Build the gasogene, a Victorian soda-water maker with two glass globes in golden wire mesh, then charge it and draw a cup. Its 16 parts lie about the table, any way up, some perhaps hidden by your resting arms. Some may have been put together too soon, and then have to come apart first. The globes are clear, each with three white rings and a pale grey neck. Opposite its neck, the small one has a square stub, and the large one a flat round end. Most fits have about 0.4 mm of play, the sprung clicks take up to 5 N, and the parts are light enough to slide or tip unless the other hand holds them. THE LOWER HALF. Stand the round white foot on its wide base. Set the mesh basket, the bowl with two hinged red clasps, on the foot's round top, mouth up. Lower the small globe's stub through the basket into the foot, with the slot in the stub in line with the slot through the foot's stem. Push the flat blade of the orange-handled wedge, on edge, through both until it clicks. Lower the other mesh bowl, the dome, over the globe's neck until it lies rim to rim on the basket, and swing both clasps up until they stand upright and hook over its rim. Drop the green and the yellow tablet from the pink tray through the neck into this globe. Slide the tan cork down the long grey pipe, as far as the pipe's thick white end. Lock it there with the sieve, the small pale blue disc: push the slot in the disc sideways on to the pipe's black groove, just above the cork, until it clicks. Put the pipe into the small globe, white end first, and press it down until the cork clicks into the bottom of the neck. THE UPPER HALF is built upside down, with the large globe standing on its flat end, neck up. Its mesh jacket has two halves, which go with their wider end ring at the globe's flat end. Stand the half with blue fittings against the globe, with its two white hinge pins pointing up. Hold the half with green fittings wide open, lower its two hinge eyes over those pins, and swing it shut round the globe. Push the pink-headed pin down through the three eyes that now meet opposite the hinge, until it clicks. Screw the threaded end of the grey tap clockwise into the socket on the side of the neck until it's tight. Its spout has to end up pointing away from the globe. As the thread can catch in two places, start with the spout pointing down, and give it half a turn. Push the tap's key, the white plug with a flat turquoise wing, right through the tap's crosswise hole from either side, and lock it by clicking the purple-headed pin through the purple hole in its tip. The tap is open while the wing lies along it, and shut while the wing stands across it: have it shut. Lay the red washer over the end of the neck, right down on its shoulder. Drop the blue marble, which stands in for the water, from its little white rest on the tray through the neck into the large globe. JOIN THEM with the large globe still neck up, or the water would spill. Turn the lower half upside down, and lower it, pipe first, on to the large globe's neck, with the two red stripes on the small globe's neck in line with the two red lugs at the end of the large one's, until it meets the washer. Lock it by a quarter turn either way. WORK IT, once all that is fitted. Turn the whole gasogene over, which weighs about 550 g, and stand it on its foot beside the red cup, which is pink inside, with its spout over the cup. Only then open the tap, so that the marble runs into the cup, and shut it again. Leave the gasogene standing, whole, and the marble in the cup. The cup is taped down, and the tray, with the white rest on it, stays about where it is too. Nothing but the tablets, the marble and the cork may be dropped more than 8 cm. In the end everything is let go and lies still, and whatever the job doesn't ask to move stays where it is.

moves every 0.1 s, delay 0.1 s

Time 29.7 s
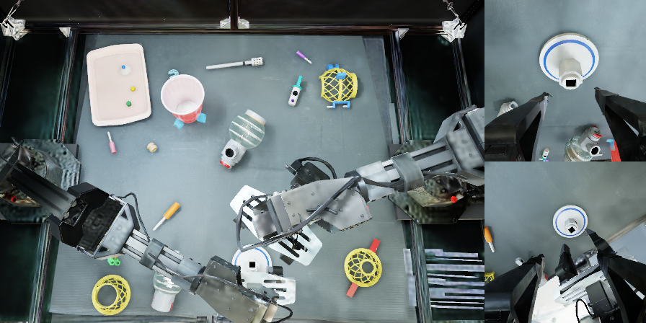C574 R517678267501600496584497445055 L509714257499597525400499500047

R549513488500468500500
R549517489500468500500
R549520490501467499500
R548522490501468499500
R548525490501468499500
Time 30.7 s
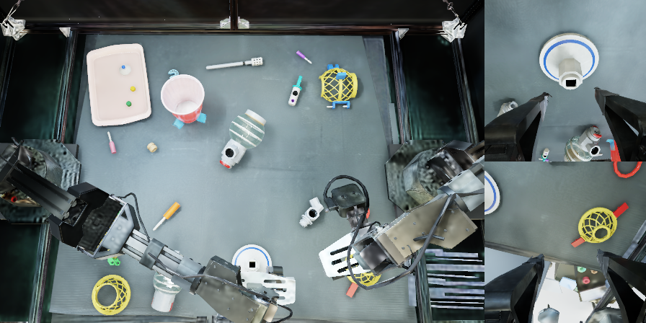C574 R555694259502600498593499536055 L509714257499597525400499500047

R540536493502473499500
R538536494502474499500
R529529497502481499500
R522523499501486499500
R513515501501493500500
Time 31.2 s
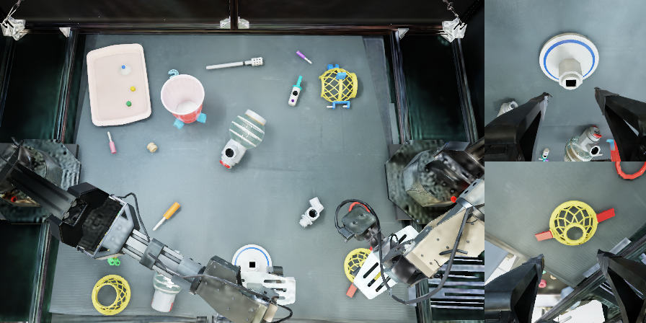C574 R570706255502600499575499567055 L509714257499597525400499500047

R507509502501496500500
R504506503
R503506503
R504506503
R504505503
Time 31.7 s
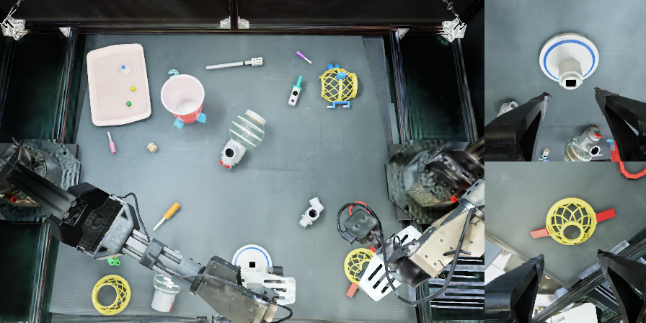C574 R572708255501600499572500570055 L509714257499597525400499500047

R503505502
R501503502
R501502501
R501502501
hold
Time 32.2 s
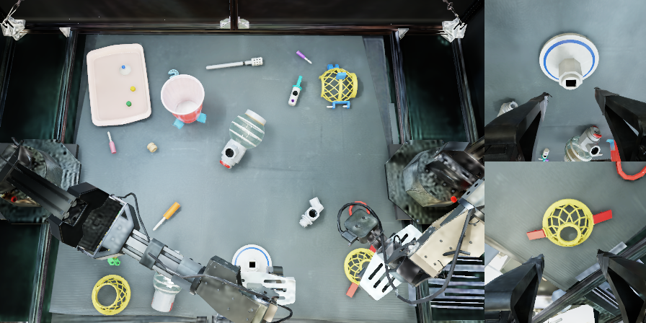C574 R572709256502600500571499570055 L509714257499597525400499500047

hold
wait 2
R501504500
R500507499
R501513499501500499500
R501518499
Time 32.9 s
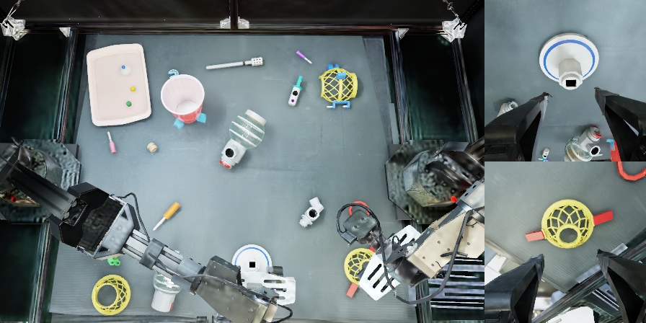C574 R572711256502600500571498570055 L509714257499597525400499500047

R502521499
R501519499
R501514500
R500511500
R501510500
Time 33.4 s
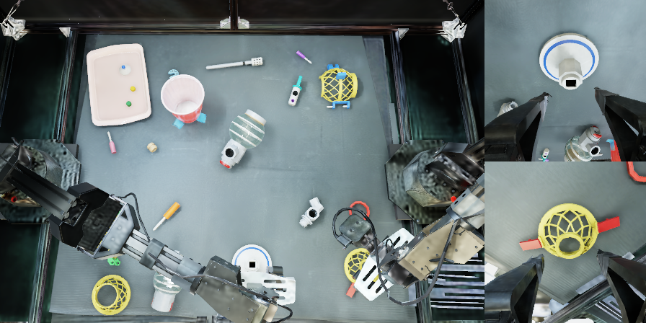C574 R573719255503600501570497571055 L509714257499597525400499500047

R501510500
R500507500
R500506500
R500507500
R500506500
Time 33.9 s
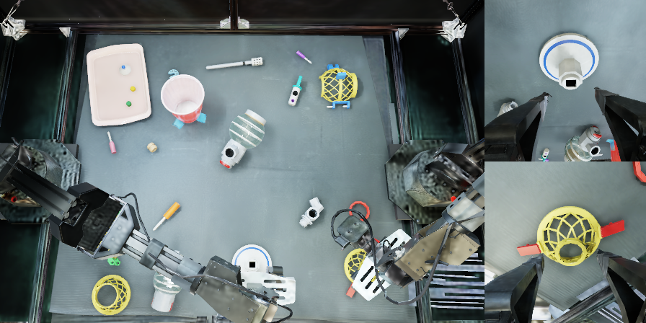C574 R573722255503600501570497571055 L509714257499597525400499500047

R500504500
R500503500
hold
hold
hold
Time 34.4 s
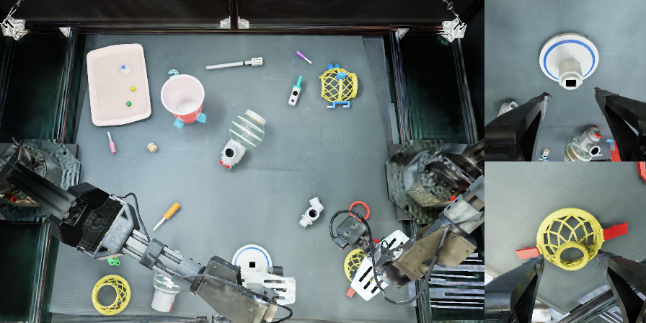C574 R573724255503600501570497571055 L509714257499597525400499500047

hold
hold
hold
R501500501500500500460
R500500500500500500460
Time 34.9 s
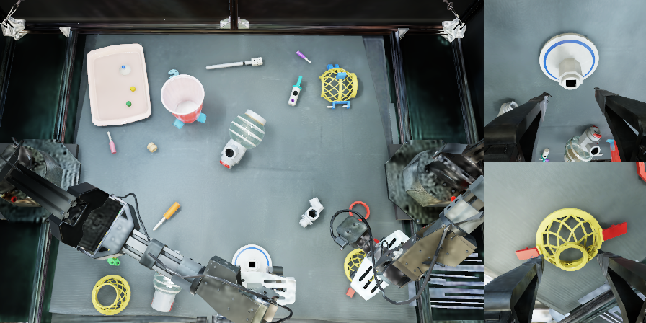C574 R573724255503600501571497570048 L509714257499597525400499500047

R500499500500500500460
R500500500500500500461
R500500500500500500461
R500500500500500500461
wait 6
R500494500
R500488500
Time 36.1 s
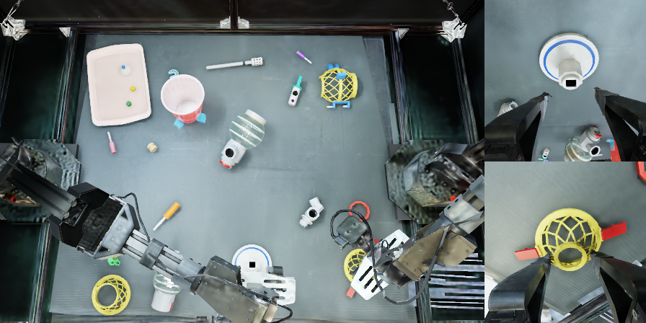C574 R573724255503600501571497570040 L509714257499597525400499500047

R499478499
R498471497
R496471495
R496474495
R496483495
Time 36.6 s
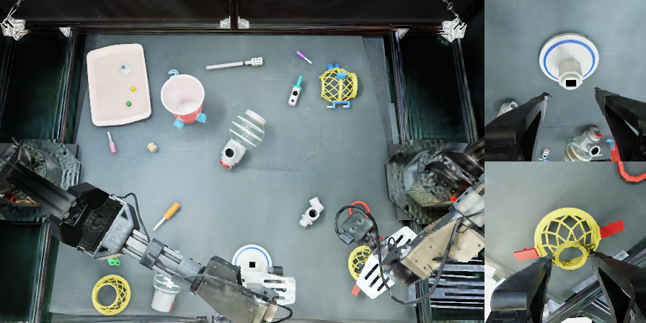C574 R574716257504600503571495570037 L509714257499597525400499500047

R496489495
R496493495
R496494495498500501466
R496495495498500501466
R497496497499500501466
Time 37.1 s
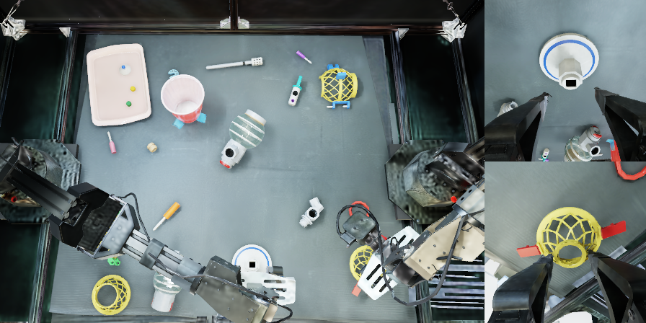C574 R573713256504600502571496570035 L509714257499597525400499500047

R498497498
R499498499
hold
hold
hold
R492500495497497503490 L497495498500501495481
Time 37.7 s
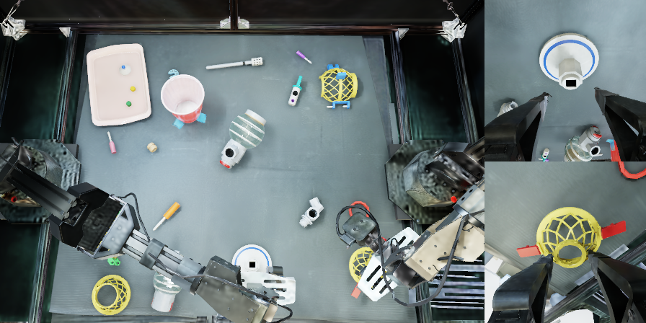C574 R573713255503600501571497570035 L509714257499597525400499500047

R485500490495494506490 L495489498501501489481
R467500480489487514490 L490470493501504476489
R453500473486482519490 L485454488501506466500
R440497471485478526490 L481446483502509458500
R434496471485477529490 L478445484502509455500
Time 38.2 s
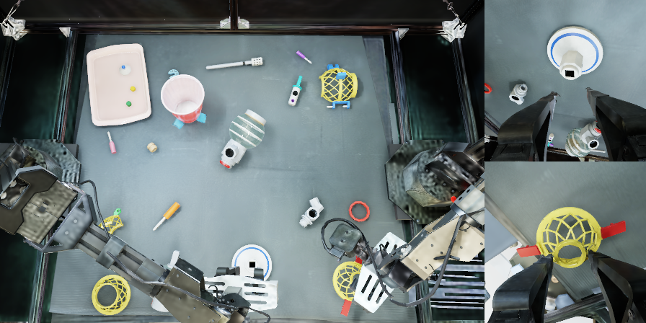C574 R559712246483597484551523583035 L505704255533590528406534503029

R434492475487477532490 L477445485503510454500
R436490479490478534490 L477446487504510454500
R442489486494480535490 L478448487505510456500
R448489492497482534490 L479450487505510458500
R453488498500484535490 L484461490505508468500
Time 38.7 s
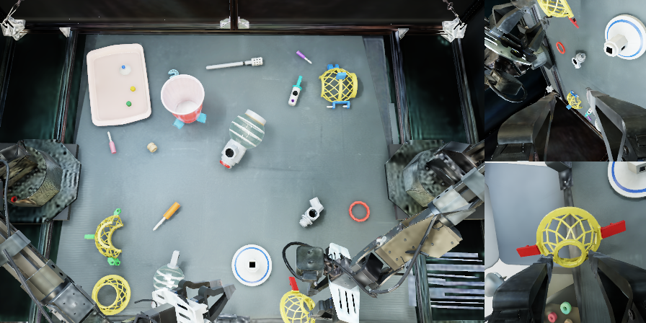C574 R532706236447574458499549587035 L495682248585547526449585514028

R456486501502485536490 L488471493504505476500
R460483506503489537490 L494483498503502487500
R462481510504492537490 L497491501502501494500
R467480516507494539490 L498496502
R471479520509495540490 L498498502
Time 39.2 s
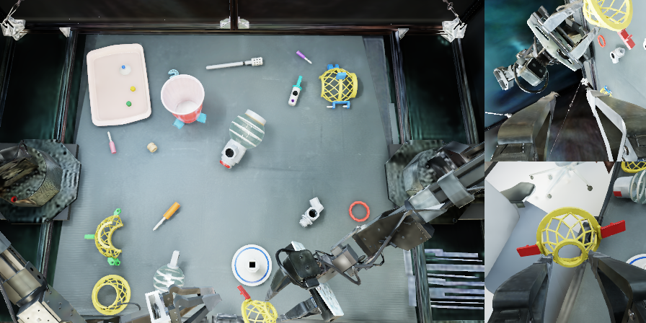C574 R514697237423537448456528585035 L492675246593528524467592520028

R478481524511498541490 L498497502
R483484527512500541490 L499497501
R489488530513503538490 L499498501
R494491532513505536490
R499496528510505527490
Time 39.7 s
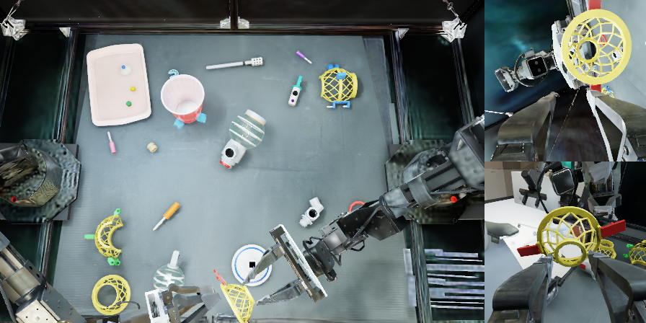C574 R506689245414498450451483585035 L492675246593527524468593520028

R501500523507504519490
R502503515504503509490
R502504510501502503490
R503505506
R503505506
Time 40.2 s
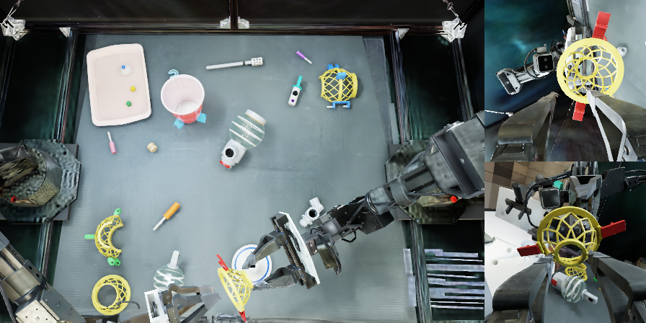C574 R505688251414482452460465585035 L491674246593527524468593520028

R503505506
R503505506
R502503505
R500502504
R500501503
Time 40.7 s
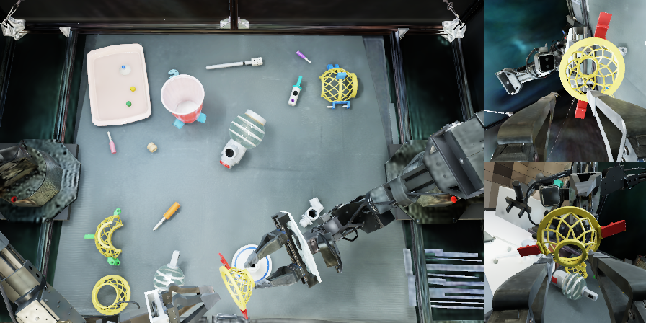C574 R506689252414483452460465585035 L491674246593527524468593520028

hold
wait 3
L504500500
L507499500
L515499500499499500500
L521499501
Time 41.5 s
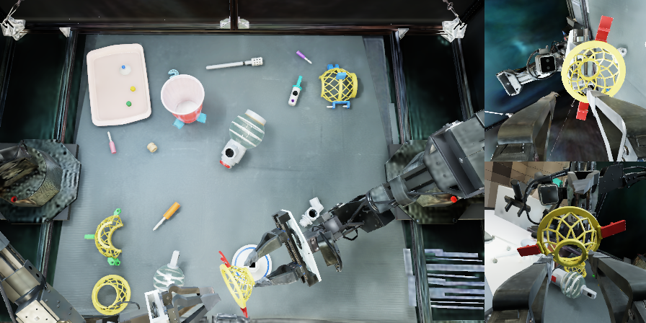C574 R506689252414483452460465585035 L492674246593527523468593520028

L519501503
L518504504500499501500
L516505503
L516506503
L514505503
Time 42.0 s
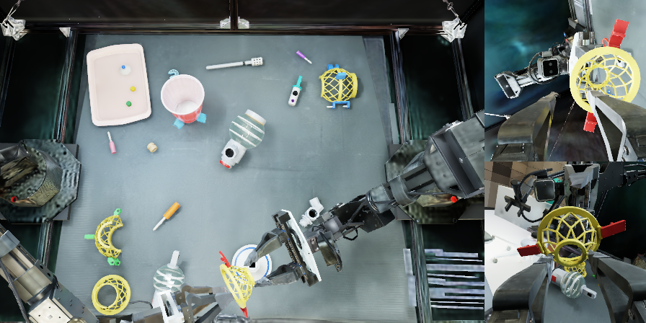C574 R506689252414483452460465585035 L498674247593528523468593518028

L513505502
L513505503
L513505503
L512504503
L510504503
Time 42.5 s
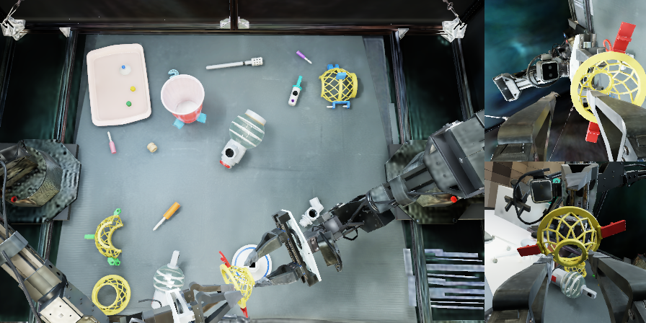C574 R506689252414483452460465585035 L501675247593528523468593517028

L508504502
L506503502
L505503502
L505503502
L506503502
L504503502
L502501501
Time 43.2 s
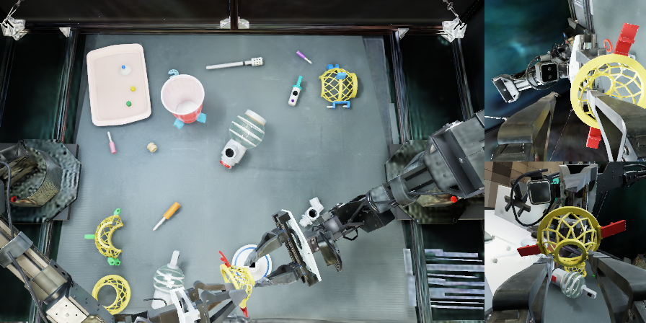C574 R506689252414483452460465585035 L503675248593528523468593518028

hold
hold
hold
L500500500500500500472
L500499500500500500472
L500500500500500500485
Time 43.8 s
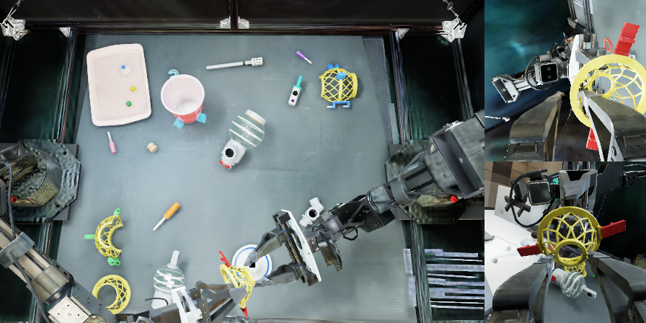C574 R506689252414482452460465585035 L503676248593528524467593518009

L500499500500500500492
L500499500500500500492
L500499500500500500492
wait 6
R500499499500500501514
R500497498500499501510
R500498498500499501508
R500497498
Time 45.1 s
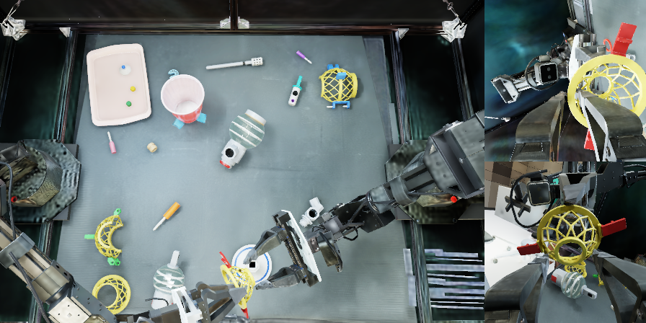C574 R506689252414483452460465585045 L503676248593528524467593518008

R503498500
R506498502
R513500506
R517501509
R517499509
R514497507
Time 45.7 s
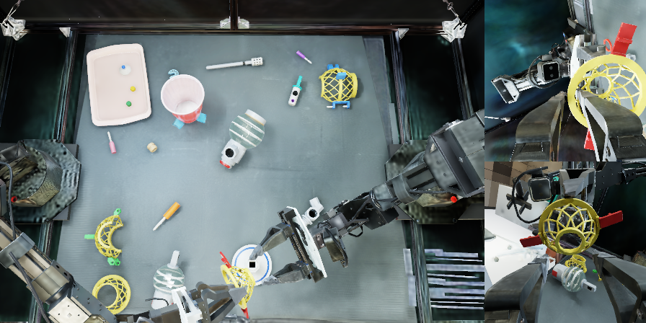C574 R510691255414483452460466585045 L503676248593528524467593518008

R513496505
R511497504
R510498504
R510498504
R510497504
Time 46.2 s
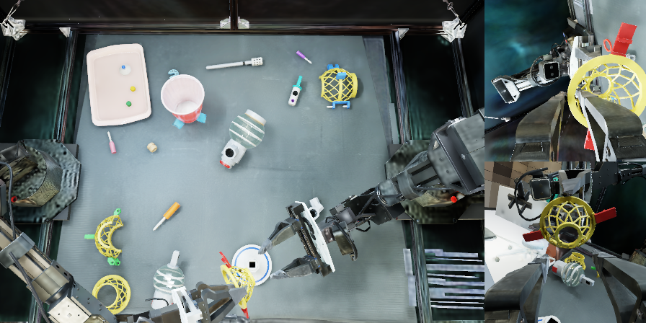C574 R514691257414483452460466585045 L503676248593528524467593518008

R510497504
R507497502
R505497500
R503497499
R503497500
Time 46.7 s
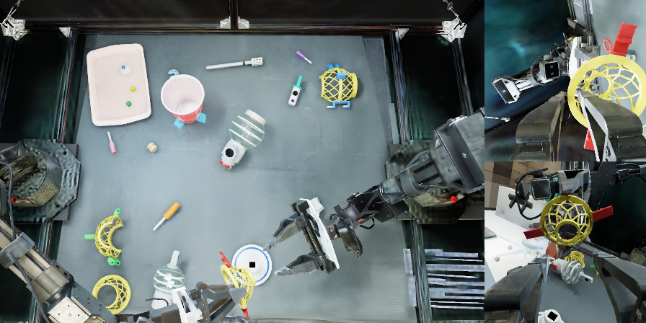C574 R516691258414482452460466585045 L503676248593528524467593518008

R503497499
R503497499
R502497499
R501498499
R501500500
hold
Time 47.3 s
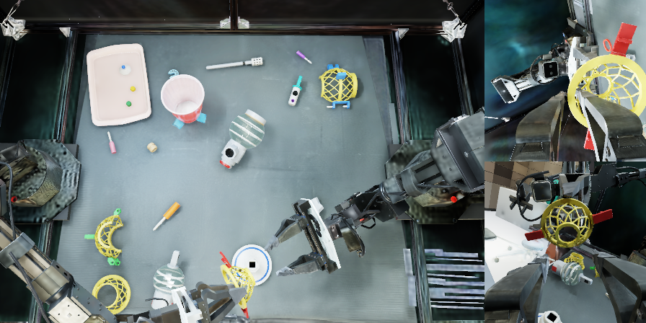C574 R516690258414482452460465585045 L503676248593528524467593518008

hold
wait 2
R493502504502502496500 L501502502497497502492
R487503509503504491500 L502505504493495504492
R478505522506509481500 L505510509485489507492
R471505533508513474500 L507515512479485511492
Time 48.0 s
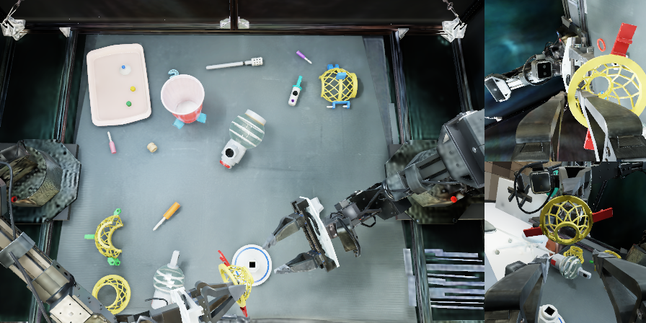C574 R514692261411494455459465584045 L503678250590535527462592508008

R475502545508517469500 L509519515474481514492
R484500551507519466500 L509521516471479515492
R502494555504520465500 L509522516470478516493
R516490556502521465500 L509523515469478516493
R532484552500521466500 L509522513469478516493
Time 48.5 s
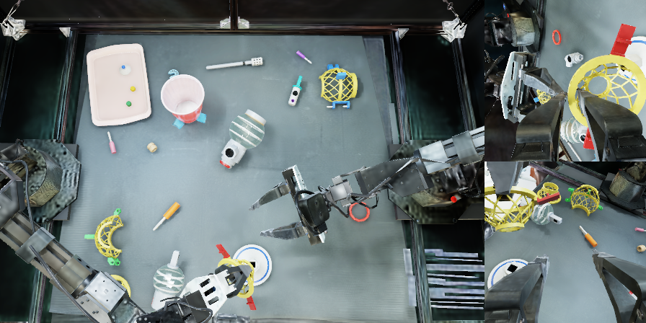C574 R510693280411541478466474591045 L505689257571563532449577462008

R543482547499520467500 L509522513470479516493
R553479539497518470500 L509520512471480515493
R558478533496517472500 L509520511471481515493
R559478525496515475500 L509518510472482514493
R558478519496513478500 L509517509473482513493
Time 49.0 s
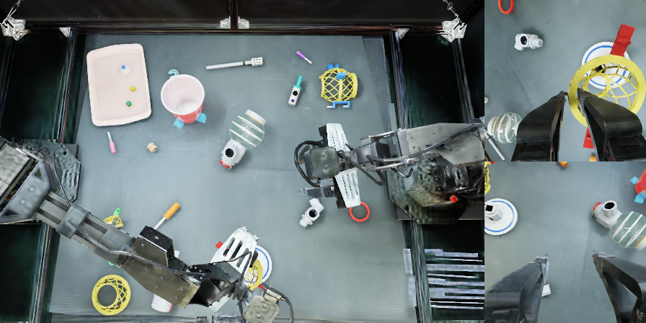C574 R536686300441580501486489598045 L506702265541590514457533416008

R552480513496511482500 L509514507475484511493
R546482509496509484500 L509514506477485510493
R540484506497507486500 L508509503482489508493
R535485504497506488500 L506504500487493505493
R525487502498505492500 L505499497493498502493
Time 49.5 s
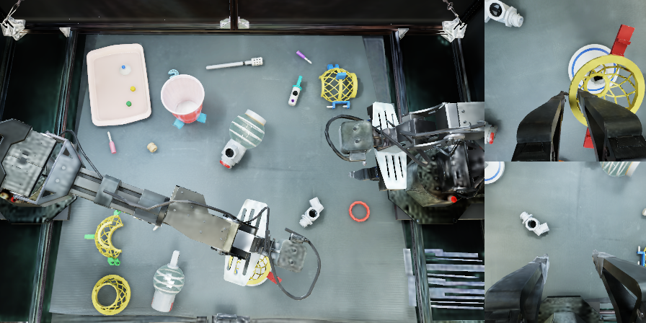C574 R556681305461592503496494600045 L507709269526596495475502403007

R517489501498504494500 L505497495496500499493
R507492500499502497500 L505496495498501498493
R500494500 L505495496499502498493
R496495500 L504496496
R496495499 L504496496
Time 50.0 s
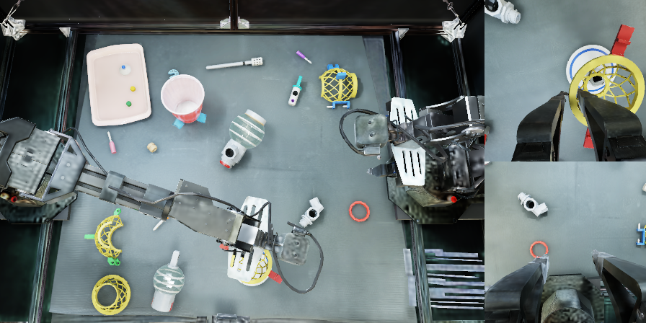C574 R563679306467594504499496600045 L507709268524597492477497403007

R496495499 L503496497
R496497500 L502498497
R498499500 L502498498
hold
hold
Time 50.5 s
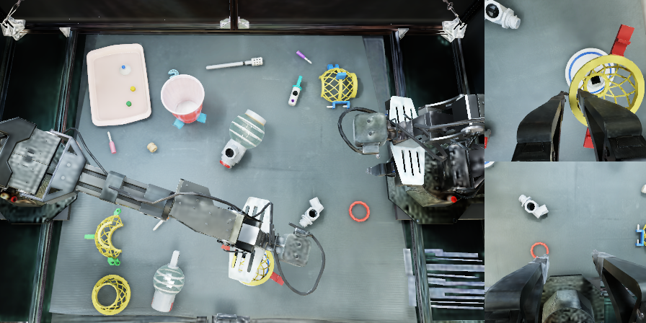C574 R562678306467594504500496600045 L508708268526596491476497403007

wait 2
L499504500498500501493
L499507499496500502493
L499510500495500502493
L499511503495499503493
L498513504495499503493
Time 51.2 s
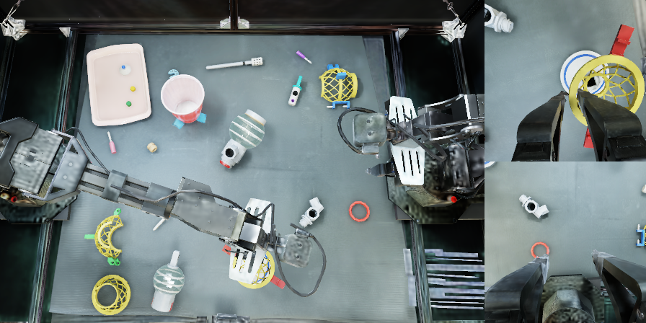C574 R562678305467594503500496600045 L509710266525596485475491403007

L498511503497499503493
L497512503497499503493
L497512501496500503493
L497510502497500503493
L497508503498499502493
